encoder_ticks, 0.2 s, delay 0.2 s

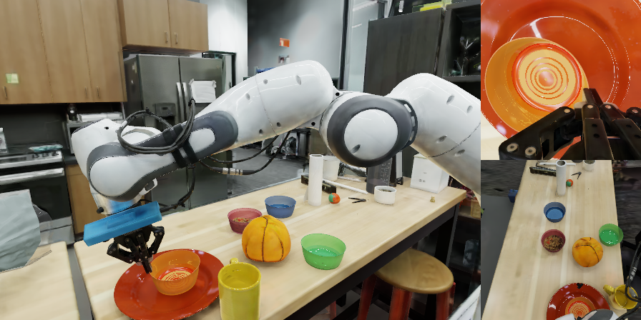R joints 45 54 -2 -56 -6 99 65, 539 486 70, -8 -22 -97, 33 92 -23, 2. Camera -49 645 463, 78 -57 -24, -59 -81 -2
2562,2664,2027,1409,1984,3175,2789,2

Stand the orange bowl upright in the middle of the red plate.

2562,2660,2026,1391,1992,3206,2812,0
